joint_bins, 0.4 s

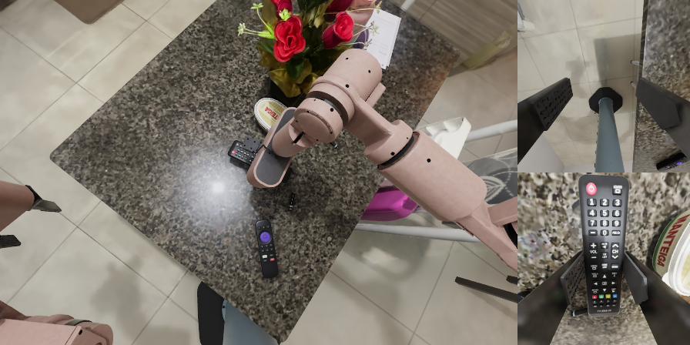R joints -16 100 22 -39 58 84 -12, 537 -57 50, 14 8 -99, 84 -54 7, 45. L joints -129 -107 86 -103 26 138 -28, 434 412 94, 2 1 -100, 65 -76 1, 82. Camera 378 28 625, 22 -13 -97, -11 -99 11

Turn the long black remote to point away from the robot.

114 143 170 132 70 146 204 107 128 128 128 128 128 128 128 254
